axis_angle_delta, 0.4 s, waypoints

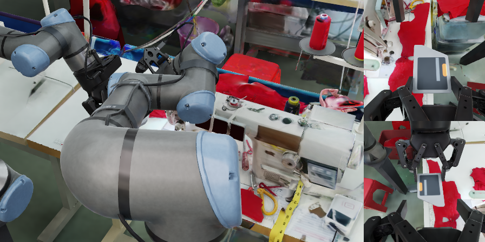R 424 85 268, -21 58 -79, 94 34 0, 87. L 399 160 211, 17 -46 -87, -94 -34 0, 68. Camera -138 -634 1032, 53 53 -66, 71 -70 0

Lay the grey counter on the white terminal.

right position: -1.2 3.7 -5.3; rotation: -0.31 -0.26 0.91 0.7
left position: 0.0 0.0 0.0; rotation: -0.52 0.12 0.85 0.1; gripper: 4.0
